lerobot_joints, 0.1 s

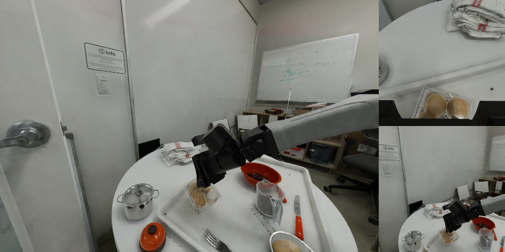R joints 23 160 135 -20 25 24, 620 201 89, 74 -15 -65, -20 -98 0, 36. Camera 411 535 400, 62 -74 -25, -76 -64 2
{"j1.pos": 22.9, "j2.pos": 160.4, "j3.pos": 134.5, "j4.pos": -20.2, "j5.pos": 25.0, "j6.pos": 24.1, "grip.pos": 49}

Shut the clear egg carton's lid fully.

{"j1.pos": 22.9, "j2.pos": 157.2, "j3.pos": 133.3, "j4.pos": -19.2, "j5.pos": 25.4, "j6.pos": 24.1, "grip.pos": 49}
